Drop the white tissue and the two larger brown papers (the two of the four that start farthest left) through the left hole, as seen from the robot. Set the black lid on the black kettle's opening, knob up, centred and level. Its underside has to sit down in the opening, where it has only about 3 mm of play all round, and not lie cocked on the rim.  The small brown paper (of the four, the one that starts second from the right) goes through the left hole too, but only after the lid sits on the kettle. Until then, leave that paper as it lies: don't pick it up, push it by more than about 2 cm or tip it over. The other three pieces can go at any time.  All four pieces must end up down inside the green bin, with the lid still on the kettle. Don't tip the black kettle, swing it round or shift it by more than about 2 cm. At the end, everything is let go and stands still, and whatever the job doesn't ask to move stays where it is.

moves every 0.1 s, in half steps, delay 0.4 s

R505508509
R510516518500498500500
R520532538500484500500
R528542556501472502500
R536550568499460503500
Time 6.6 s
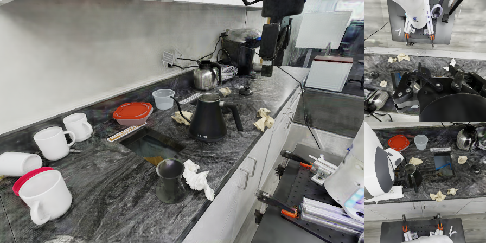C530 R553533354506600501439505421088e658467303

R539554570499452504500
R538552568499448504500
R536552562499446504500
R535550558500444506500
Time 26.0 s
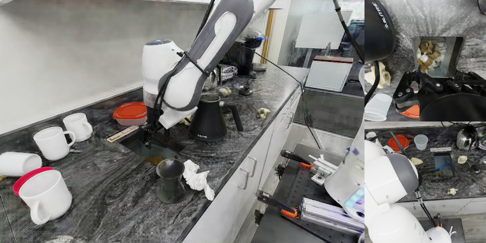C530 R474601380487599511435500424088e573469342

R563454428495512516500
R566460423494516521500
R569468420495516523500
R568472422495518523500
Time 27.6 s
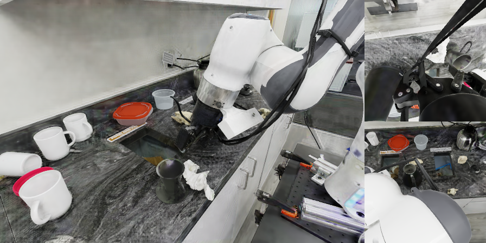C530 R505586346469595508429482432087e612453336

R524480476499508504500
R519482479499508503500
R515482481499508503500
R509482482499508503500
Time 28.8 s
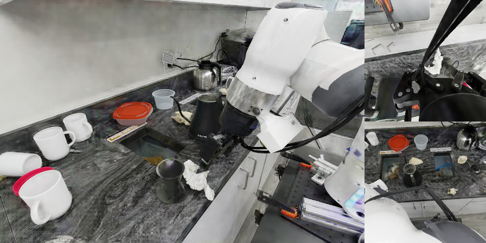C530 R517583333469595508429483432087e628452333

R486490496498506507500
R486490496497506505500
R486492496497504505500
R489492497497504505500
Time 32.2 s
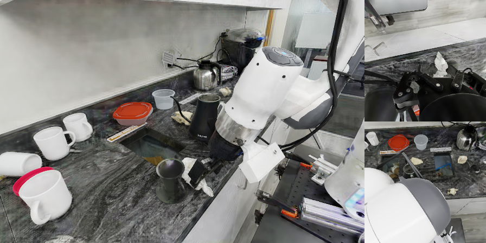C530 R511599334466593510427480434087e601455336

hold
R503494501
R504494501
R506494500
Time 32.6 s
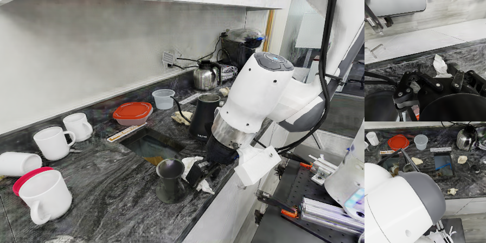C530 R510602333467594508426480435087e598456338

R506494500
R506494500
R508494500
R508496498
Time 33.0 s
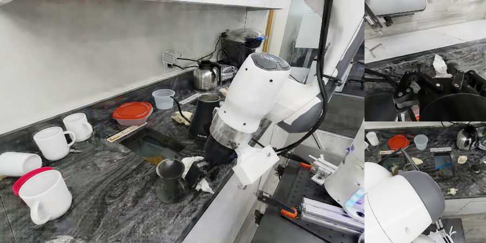C530 R509602333468594507427480435087e597456338

R508494498
R506494500
R504492501
R503492501
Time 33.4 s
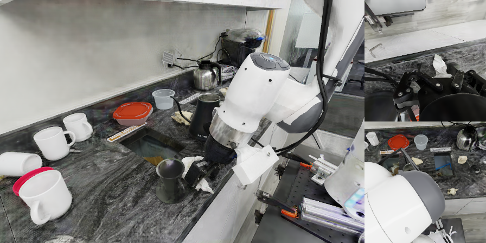C530 R509602333468594507427480435087e597456338

R501494502
R501496502
hold
hold
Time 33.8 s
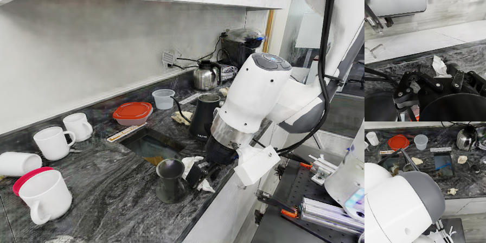C530 R510602333468594507427480434087e597456338

hold
hold
hold
hold
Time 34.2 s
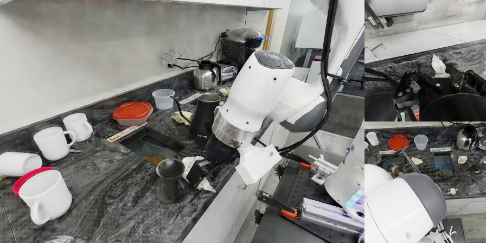C530 R510601333467594508427480434087e599455337

R500502500500500500460
R500502500500500500460
R500502500500500500460
R500502500500500500460
R501506497500500500460
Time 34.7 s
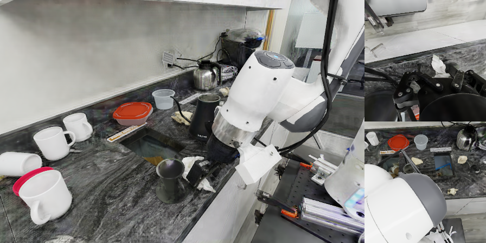C530 R510601333467594508427480434087e599455337

R501506497500500500460
R502506499500500500463
R500506500499500498464
R500506500499498498464
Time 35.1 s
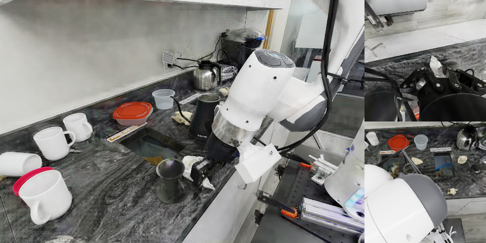C530 R510601333467594508427480434042e599455337

R500506500499498498464
R500506500
R500506500
R500506500
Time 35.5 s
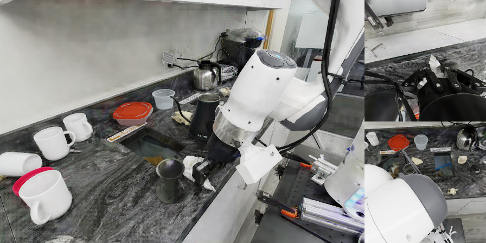C530 R510601333466594508427480435036e599455337

R500506500
R500506500
R500506500
R500506500
R499506498
R499506498
R499506498
R499506498
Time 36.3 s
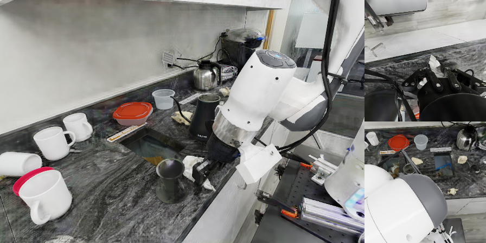C530 R510601333467594508428480434036e599455337

R499506498
R505494503
R510482505
R520454517
R531424526502500499490
R523412545504502499490e625478469
R507402561506504500490e616480482
R481408567504504501490
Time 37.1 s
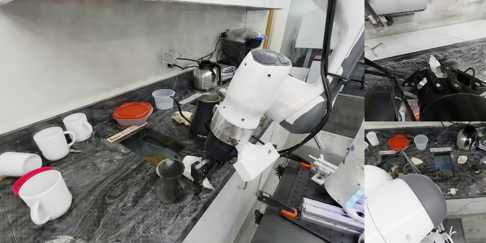C530 R509600334468595507427480435036e600455336

R463426568504506499490
R444446570503506497490
R429460568503506495490
R418470566500504494490
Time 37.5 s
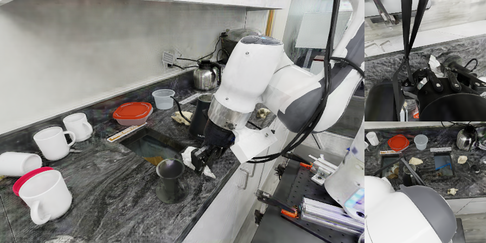C530 R511594341472596507426483435036e607453334

R410482566500504494490
R403490564502504493490
R398496563501506491490
R396498562501506491490
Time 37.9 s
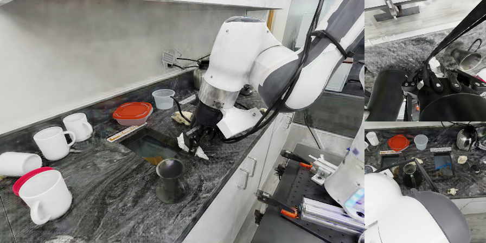C530 R506588352475596509423486437036e610453335

R394498563501506491490
R391498561502506493490
R391500561502506493490
R395508558502504493490
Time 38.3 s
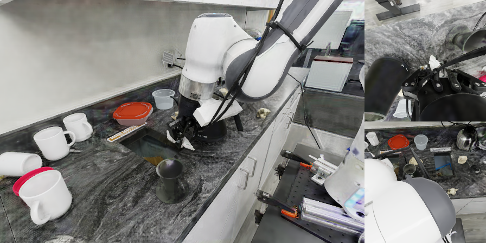C530 R496587361479597510421489439036e601455337

R402512554502504493490
R420510544
R437518534
R453520525
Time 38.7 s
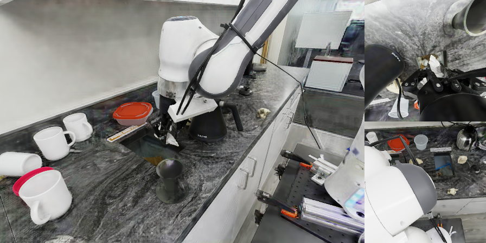C530 R484589368484598510419493441036e589459340

R464520520
R466514517
R466508517
R467498517500502506490
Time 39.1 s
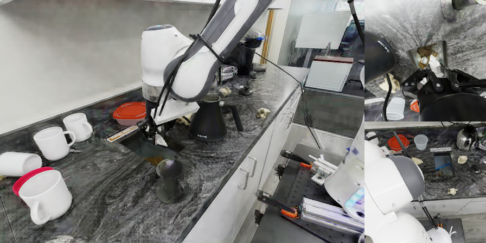C530 R476593373488599511419496442036e579464342

R469496514500502506490
R471496513500502506490
R471498513502500508490
R470502512502500508490
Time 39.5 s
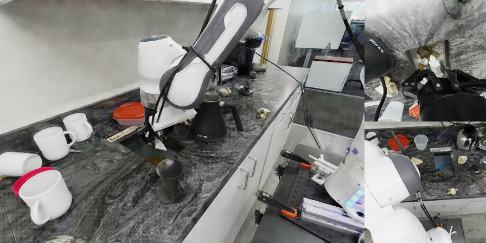C530 R475598374490599511418498442036e575467342

R470500512502500508490
R473494513502500506490
R473488513502500506490
R470484512502502508490
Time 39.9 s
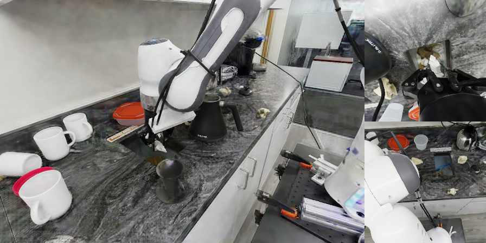C530 R475600374490599511418498443036e574468343

R470482512502502508490
R472482511502502508490
R476486512
R486492509
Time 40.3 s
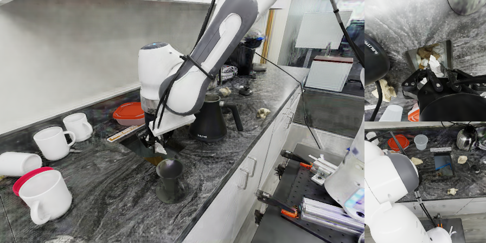C530 R475602374490599511418498442036e573469343

R493498504
hold
hold
hold
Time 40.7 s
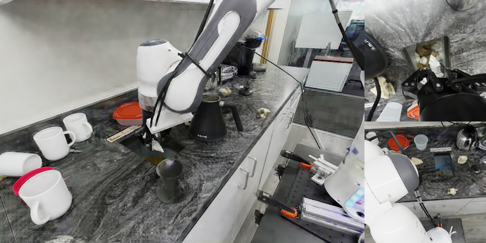C530 R472600375488599511418496443036e573469343

hold
hold
hold
hold
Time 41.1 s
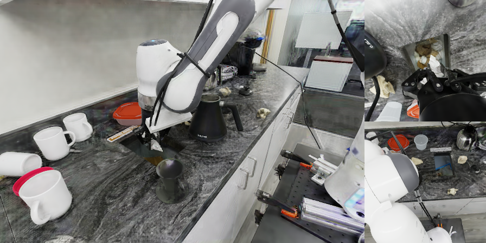C530 R471600376487598511418496443036e572469343

hold
hold
hold
hold
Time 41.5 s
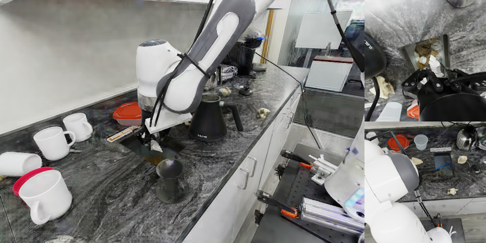C530 R471600375487598511418496443036e572469343

R500498500500500500540
R500496500500500500540
R500496500500500500540
R502494499500500500540
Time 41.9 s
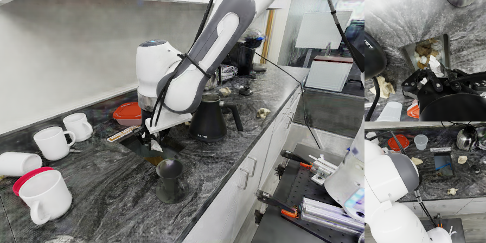C530 R471600376487598512418496443036e572469343

R504484499499500498531
R507472496499500498518
R506462500487506493505
R509454501476514489500
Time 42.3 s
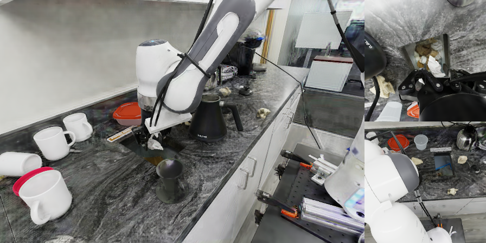C530 R471600376487598512418496443064e572469343

R506454506464522484500
R500456508457522482500
R494466508452522481500
R485478507450522482500
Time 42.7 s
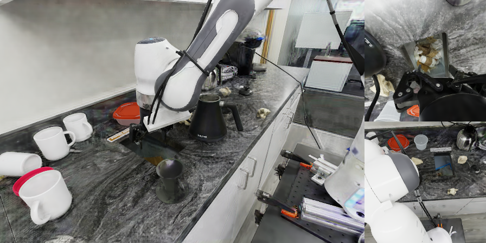C530 R470598376488599511417496445088e572469344

R477494507449522485500
R471504507449522485500
R466506506447522485500
R464504505447522485500
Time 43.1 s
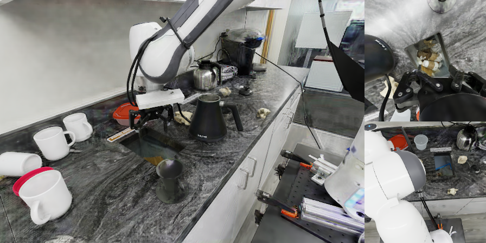C530 R472591379497600493409495459088e573470349

R461500504447522485500
R459498504447524485500
R453496511452524488500
R447494519457522490500
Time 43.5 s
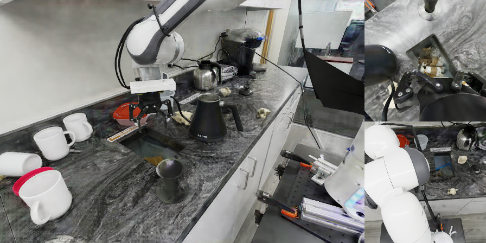C530 R471590383503596472403496474088e568476356

R440492536469514495500
R433490548479506500500
R438488562486502502500
R448490567489498504500
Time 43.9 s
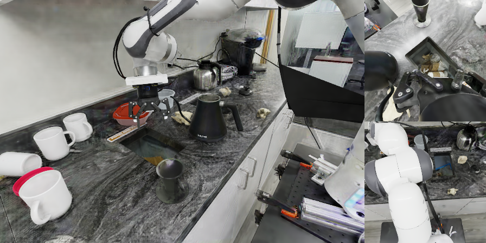C530 R469590387506587451401500488088e563488366

R472494572490498503500
R496500575493496504500
R522504569495496504500
R540502561495496504500
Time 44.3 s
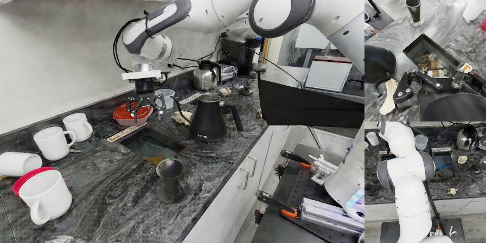C530 R464589397506583444400502493088e559502374

R555498548495494504500
R566494538497492505500
R580494527497490503500
R591494522497490503500
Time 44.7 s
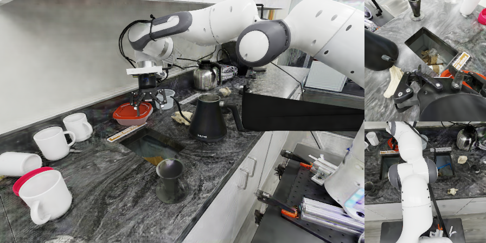C530 R465589411505582442400502495088e558518381

R598494517498490501500
R598494511498490501500
R577494499499490503500
R563492493499490503500
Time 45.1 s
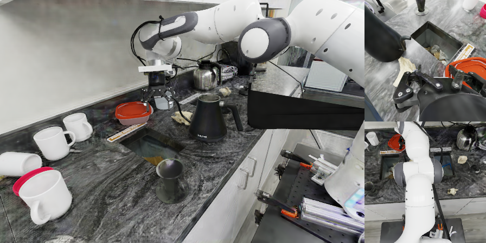C530 R473589420503581442400501496088e562516386

R554492491499490504500
R548492491499490504500
R544492493499492504500
R539492492497492505500
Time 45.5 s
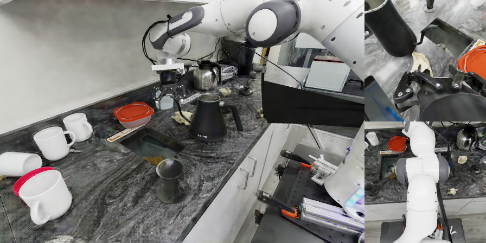C530 R486590426504581442400502496088e566506387

R528490489497492505500
R524490488500492506500
R521490487500492506500
R524490488500492506500
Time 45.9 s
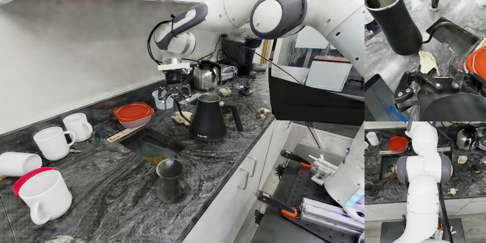C530 R492590428505581442400503495088e569502387

R526490488499492504500
R524490490499492504500
R517490488500492506500
R512490486500492506500
